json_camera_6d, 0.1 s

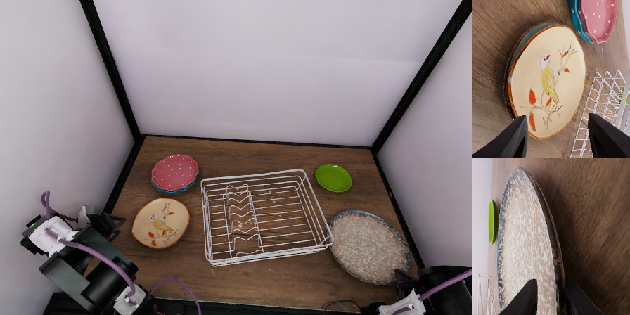R 520 379 795, 3 -34 94, 21 92 33, 20. L -366 216 778, 42 -2 91, 51 -82 -26, 44. Camera 859, 2 -67 -74
{"right": {"position": [0.520, 0.379, 0.795], "rotation": [0.977, -0.188, -0.102, 0.212, 0.920, 0.328], "gripper": 0.020}, "left": {"position": [-0.366, 0.216, 0.778], "rotation": [-0.752, -0.570, 0.331, 0.510, -0.822, -0.255], "gripper": 0.044}}

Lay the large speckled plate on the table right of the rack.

{"right": {"position": [0.537, 0.383, 0.771], "rotation": [0.975, -0.187, -0.116, 0.217, 0.908, 0.360], "gripper": 0.020}, "left": {"position": [-0.366, 0.216, 0.778], "rotation": [-0.752, -0.570, 0.331, 0.510, -0.821, -0.256], "gripper": 0.045}}
